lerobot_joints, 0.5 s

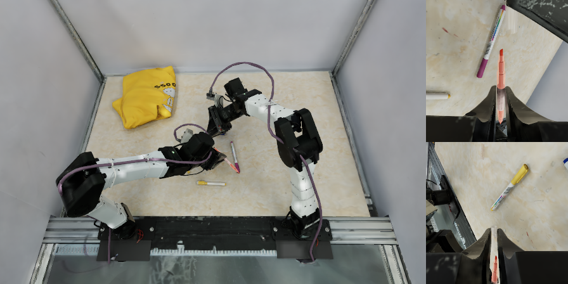R joints 28 117 89 -36 -50 9, 325 15 111, -11 82 -57, 46 -47 -76, 7. L joints -56 87 50 -9 -15 -95, 238 -34 102, 58 -42 -70, 46 -54 71, 8. Camera -186 -51 941, 50 5 -86, 1 -100 -5
{"right_j1.pos": 28.0, "right_j2.pos": 117.2, "right_j3.pos": 89.2, "right_j4.pos": -35.6, "right_j5.pos": -49.6, "right_j6.pos": 8.7, "right_grip.pos": 8, "left_j1.pos": -56.2, "left_j2.pos": 87.3, "left_j3.pos": 50.1, "left_j4.pos": -9.0, "left_j5.pos": -15.1, "left_j6.pos": -94.9, "left_grip.pos": 9}

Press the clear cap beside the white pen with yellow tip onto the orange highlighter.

{"right_j1.pos": 28.0, "right_j2.pos": 117.9, "right_j3.pos": 89.4, "right_j4.pos": -35.8, "right_j5.pos": -49.3, "right_j6.pos": 9.1, "right_grip.pos": 0, "left_j1.pos": -56.2, "left_j2.pos": 86.8, "left_j3.pos": 50.0, "left_j4.pos": -8.9, "left_j5.pos": -15.2, "left_j6.pos": -95.0, "left_grip.pos": 0}
